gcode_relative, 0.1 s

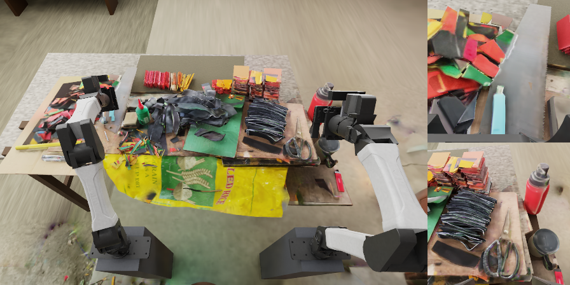R 336 -343 219, 74 0 -68, -1 -100 -1, 74. L 595 506 20, 69 15 -71, 21 -98 0, 50. Camera -119 29 879, 53 0 -85, 0 -100 1

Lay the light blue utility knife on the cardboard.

G4 P0
